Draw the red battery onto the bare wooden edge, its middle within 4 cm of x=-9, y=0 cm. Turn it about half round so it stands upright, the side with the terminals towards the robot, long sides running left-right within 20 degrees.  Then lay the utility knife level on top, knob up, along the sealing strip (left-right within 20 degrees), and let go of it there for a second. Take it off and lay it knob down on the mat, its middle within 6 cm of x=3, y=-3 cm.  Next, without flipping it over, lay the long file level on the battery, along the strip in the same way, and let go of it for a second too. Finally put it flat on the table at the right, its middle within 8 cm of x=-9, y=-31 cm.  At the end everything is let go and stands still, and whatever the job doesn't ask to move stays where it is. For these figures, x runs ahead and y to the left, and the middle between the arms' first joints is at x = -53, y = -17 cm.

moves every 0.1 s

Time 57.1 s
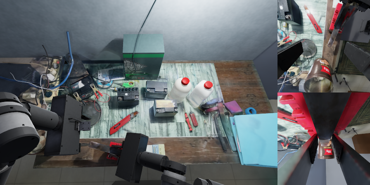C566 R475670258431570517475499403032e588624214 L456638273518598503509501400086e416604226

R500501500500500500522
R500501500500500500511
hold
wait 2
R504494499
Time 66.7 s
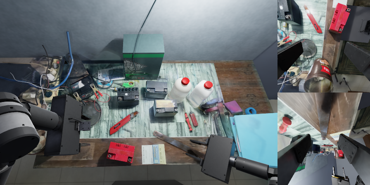C566 R563677260436570531456500410056e652650189 L456638273518598502509501400086e416604226

R522464491
R513480495
R503496499
hold
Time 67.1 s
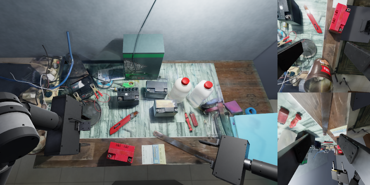C566 R568668259436569533455501410056e656647189 L456638273518598502509501400086e416604226

hold
hold
hold
hold
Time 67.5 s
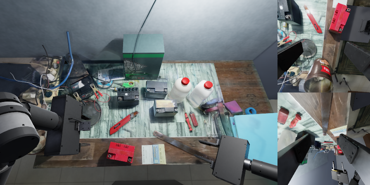C566 R568668259436569533455501411056e656647189 L456638273518598502509501400086e416604226

hold
hold
hold
hold
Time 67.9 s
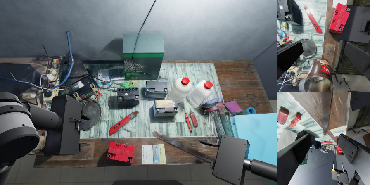C566 R568668259436569533455501411056e656647189 L456638273518598502509501400086e416604226

hold
hold
hold
hold
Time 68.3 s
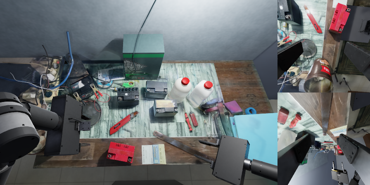C566 R568668259436569533455501411056e656647189 L456638273518598502509501400086e416604226

done
